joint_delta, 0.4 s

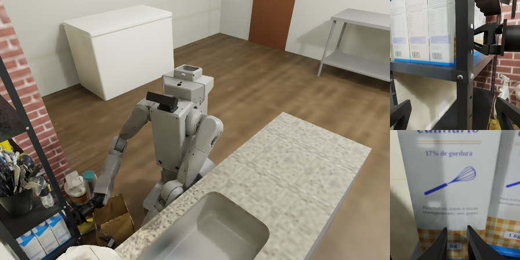R joints 1 -38 22 90 -35 15 -32, 636 -388 64, 97 -24 2, -24 -97 0, 21. L joints 41 -12 -19 -8 19 -46 72, 638 -197 -8, 14 -97 21, -99 -15 -1, 89. Torso joints -599. Base. Camera 1118 637 1402, -72 -34 -61, -42 91 0

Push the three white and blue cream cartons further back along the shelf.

R477507500474492492510499 L500500500500500500500501 B500500500
